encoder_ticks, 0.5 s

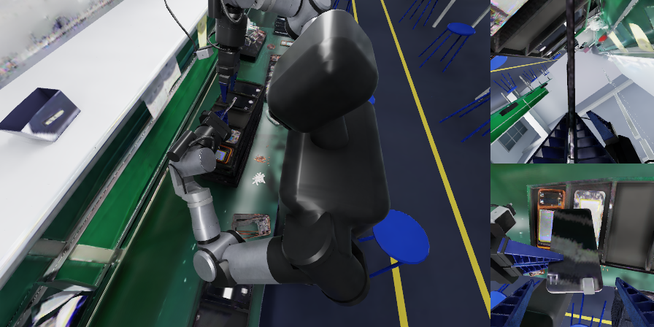R joints -104 -97 62 -106 -126 95 -46, 317 -252 434, 14 25 -96, 0 -97 -25, 92. L joints -52 18 -30 -105 81 55 -21, 323 -212 379, 0 -96 -26, 78 -16 61, 7. Camera 127 285 884, 12 -50 -86, -97 -23 0
859,941,2758,845,619,3124,1521,92,1451,2258,1707,853,2972,2679,1805,7

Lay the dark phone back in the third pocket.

861,896,2751,783,597,3110,1538,93,1453,2270,1692,842,2973,2652,1584,0
